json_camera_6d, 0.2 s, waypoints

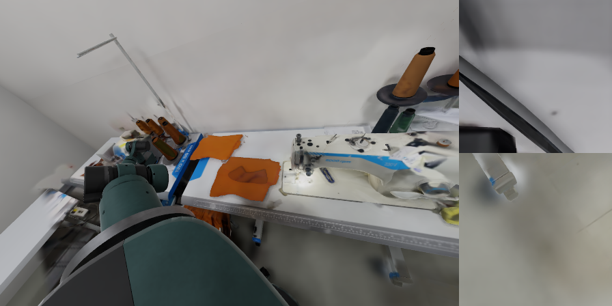R 720 542 368, 61 24 75, 61 47 -64, 86. L -506 135 975, -1 60 80, -24 77 -59, 84. Base. Head 52 56. Camera 644, -31 -64 -71
{"right": {"position": [0.720, 0.542, 0.368], "rotation": [0.509, -0.849, -0.140, 0.606, 0.469, -0.642], "gripper": 0.086}, "left": {"position": [-0.506, 0.135, 0.975], "rotation": [0.971, 0.201, -0.133, -0.240, 0.774, -0.586], "gripper": 0.084}, "base": [0.000, 0.000, 0.000], "head": [0.899, 0.976]}

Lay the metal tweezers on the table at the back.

{"right": {"position": [0.720, 0.542, 0.368], "rotation": [0.511, -0.849, -0.139, 0.605, 0.469, -0.643], "gripper": 0.086}, "left": {"position": [-0.504, 0.136, 0.980], "rotation": [0.970, 0.205, -0.133, -0.244, 0.774, -0.584], "gripper": 0.084}, "base": [0.000, 0.000, 0.000], "head": [0.900, 0.978]}
